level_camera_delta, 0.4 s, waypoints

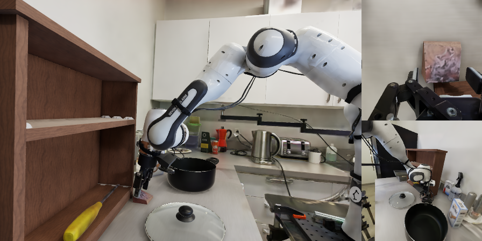R -143 325 689, -16 99 4, -20 0 -98, 75. Camera 354, 0 4 100, 100 -5 0

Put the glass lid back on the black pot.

R550410460499500498512
